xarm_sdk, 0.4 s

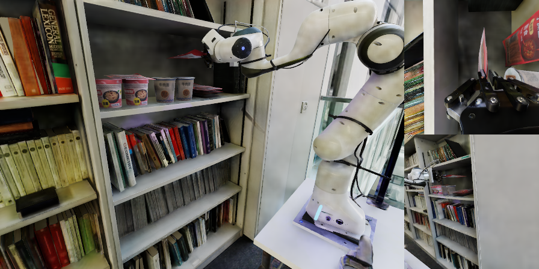R 619 97 669, 92 -40 0, -1 -2 -100, 16. Camera -110 861 601, 66 -69 -31, -72 -69 1
arm.set_servo_cartesian([618.9, 96.9, 668.9, -89.8, -1.4, -113.6])
arm.set_gripper_position(154)

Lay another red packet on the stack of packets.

arm.set_servo_cartesian([616.7, 41.7, 656.4, -89.8, 0.1, -111.1])
arm.set_gripper_position(151)
